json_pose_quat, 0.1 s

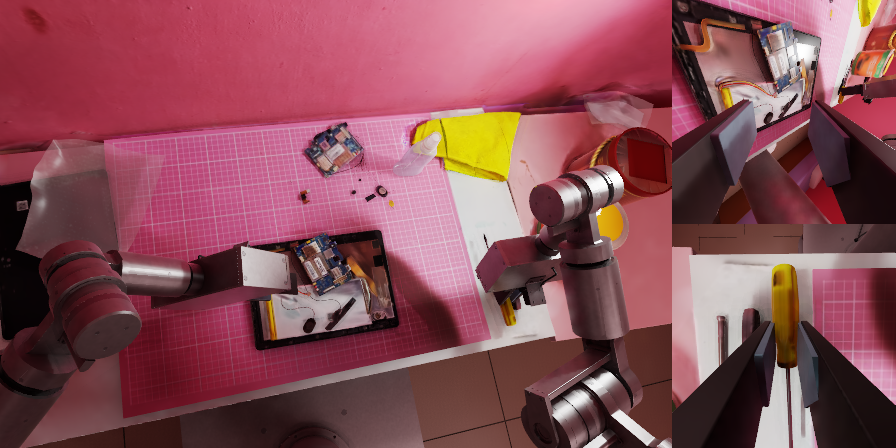R 312 -349 37, -37 0 -93, 1 100 0, 15. L 380 43 109, -9 -66 -75, -1 -75 66, 41. Camera 317 78 743, 21 -21 -95, -18 -97 17
{"right": {"position": [0.312, -0.349, 0.037], "rotation": [0.190, -0.003, -0.982, -0.001], "gripper": 0.015}, "left": {"position": [0.380, 0.043, 0.109], "rotation": [0.353, 0.935, -0.020, -0.039], "gripper": 0.041}}

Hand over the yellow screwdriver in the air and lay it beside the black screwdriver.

{"right": {"position": [0.310, -0.348, 0.027], "rotation": [0.193, -0.003, -0.981, -0.002], "gripper": 0.009}, "left": {"rotation": [0.353, 0.934, -0.021, -0.039]}}
